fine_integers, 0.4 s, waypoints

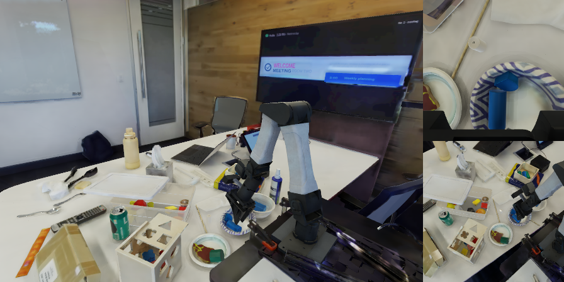R 253 -17 64, 31 27 -91, 3 -96 -27, 38. Camera -168 566 649, 68 -66 -33, -69 -73 3
25282,-1744,6379,-28280,148,-4579,3779

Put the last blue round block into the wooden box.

27472,-1791,7802,-28117,-155,-5733,3716
